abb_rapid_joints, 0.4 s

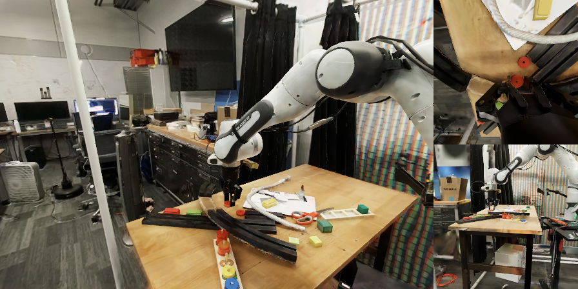R joints -20 37 10 -98 -8 136 -82, 667 -137 59, 2 -3 -100, -97 25 -3, 38. Camera 130 459 508, 69 -68 -24, -70 -71 -2
MoveAbsJ [-20.4,37.1,10.1,-98.0,-8.5,135.8,-81.7], vmax, fine, tool0;
g_MoveTo 37.7;

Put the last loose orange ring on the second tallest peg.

MoveAbsJ [-16.2,26.5,7.7,-106.5,-3.5,133.4,-52.8], vmax, fine, tool0;
g_MoveTo 0.0;
